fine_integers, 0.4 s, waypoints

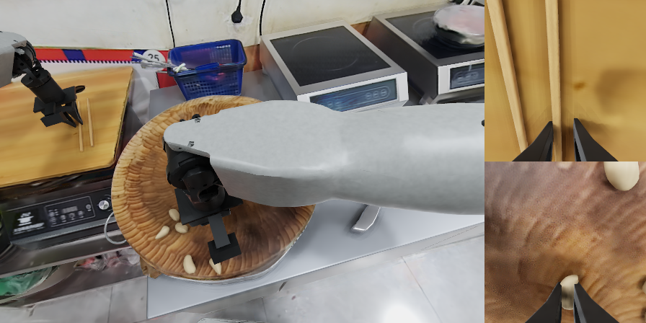R 362 77 137, 4 2 -100, -41 91 1, 9. L 642 552 110, -1 1 -100, -50 87 1, 17. Camera 198 -15 555, 57 9 -81, 7 -100 -6
36160,7674,13659,-6541,30298,236,937,64199,55173,11038,8113,-30311,-151,1667

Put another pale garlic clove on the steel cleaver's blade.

36053,7598,15632,-6656,30355,247,335,64229,54852,12281,8158,-30360,1,1836
